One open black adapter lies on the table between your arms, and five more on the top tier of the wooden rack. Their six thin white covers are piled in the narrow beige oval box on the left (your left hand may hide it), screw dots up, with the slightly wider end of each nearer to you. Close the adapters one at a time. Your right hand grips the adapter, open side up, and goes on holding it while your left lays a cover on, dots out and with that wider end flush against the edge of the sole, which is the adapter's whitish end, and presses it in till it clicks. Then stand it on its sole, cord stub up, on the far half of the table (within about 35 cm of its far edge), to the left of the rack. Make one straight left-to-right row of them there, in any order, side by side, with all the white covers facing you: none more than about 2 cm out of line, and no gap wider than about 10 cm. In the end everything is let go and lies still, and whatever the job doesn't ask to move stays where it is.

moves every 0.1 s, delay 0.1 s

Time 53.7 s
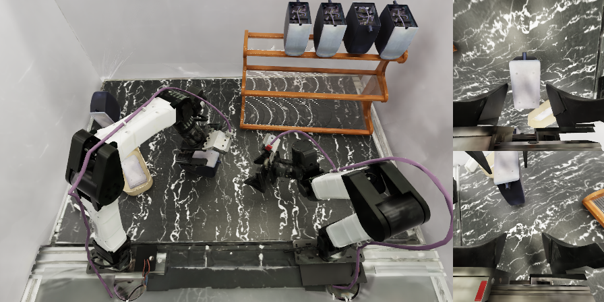C559 R523695351413533538544513589086 L482686356535593487469499405090

R541419542510520502500 L483507505512495540500
R543415546511522501500 L486506506512496538500
R547415547511524501500 L487506507512497536500
R549415546511526500500 L489508506511498533500
R551415544510527500500 L491509506510499530500
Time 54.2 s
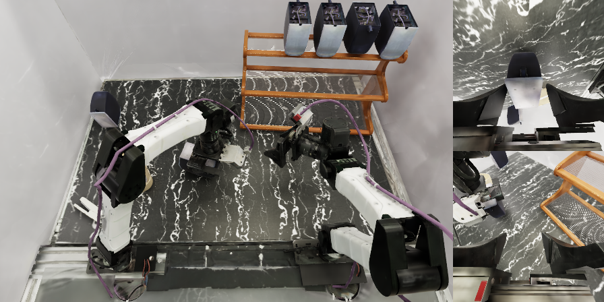C559 R541672364427531561566509575086 L483691356498600498469497405090

R552412544511528500500 L493507505509499524500
R554408544513528499500 L494504505508500519500
R557409545514529499500 L492497506507499513500
R560412546513531499500 L492493507506499510500
R566420548512533499500 L492491508505500508500
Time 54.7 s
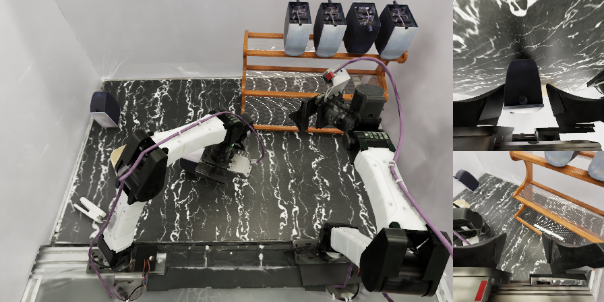C559 R560648379451530582587505550086 L484696355480598502470496405090

R570425548512536498500 L492492507504500507500
R571426547513535498500 L492494506504500507500
R570425546514534497500 L492494505504500507500
R565424544515531497500 L493495505503500506500
R561424541516529497500 L495496503502500505500
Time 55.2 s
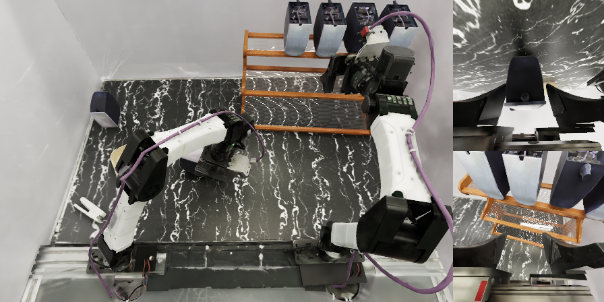C559 R584632396486531594599502514086 L483695356477597504470497405090

R546433530516522497500 L497497502502501503500
R534441520515517497500
R521450510515511497500
R512452506515507498500
R508453505515505498500
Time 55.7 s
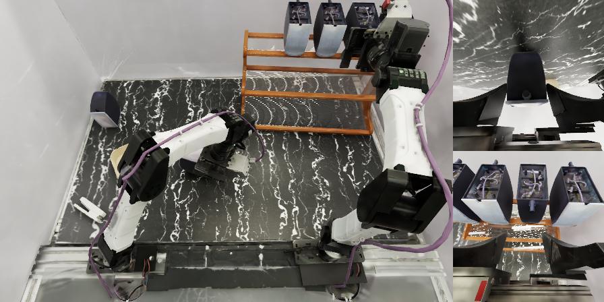C559 R597625404505531595600500494086 L482694357473596507470498405090

R507453505516504498500
R507452505516504497500
R506452505516504497500
R506454505516503497500
R504462505514502498500
